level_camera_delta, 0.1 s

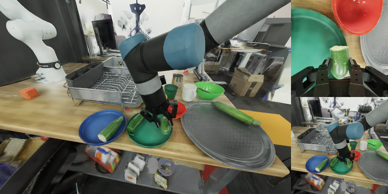R 75 303 289, 38 93 -5, 92 -38 -13, 33. Camera 359, 1 54 84, 100 -1 0

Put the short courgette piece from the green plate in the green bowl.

R520417524501500504468
